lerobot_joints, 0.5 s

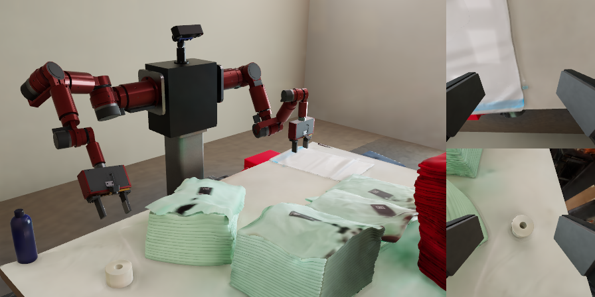R joints 27 28 103 77 -60 1 -10, 503 -647 212, 68 -9 -73, 4 -99 16, 78. L joints -115 -89 105 -115 -11 139 -22, 376 444 127, -1 1 -100, 2 -100 -1, 78. Camera 1621 -1190 858, -70 63 -34, 67 75 0
{"right_j1.pos": 27.1, "right_j2.pos": 27.7, "right_j3.pos": 102.8, "right_j4.pos": 77.4, "right_j5.pos": -60.3, "right_j6.pos": 1.2, "right_j7.pos": -10.2, "right_grip.pos": 99, "left_j1.pos": -114.6, "left_j2.pos": -88.5, "left_j3.pos": 105.3, "left_j4.pos": -115.4, "left_j5.pos": -10.8, "left_j6.pos": 139.0, "left_j7.pos": -22.4, "left_grip.pos": 99}

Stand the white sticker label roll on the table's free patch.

{"right_j1.pos": 3.0, "right_j2.pos": 31.9, "right_j3.pos": 101.3, "right_j4.pos": 73.3, "right_j5.pos": -56.9, "right_j6.pos": -22.6, "right_j7.pos": 9.0, "right_grip.pos": 98, "left_j1.pos": -114.6, "left_j2.pos": -88.5, "left_j3.pos": 105.3, "left_j4.pos": -115.4, "left_j5.pos": -10.8, "left_j6.pos": 139.0, "left_j7.pos": -22.4, "left_grip.pos": 99}
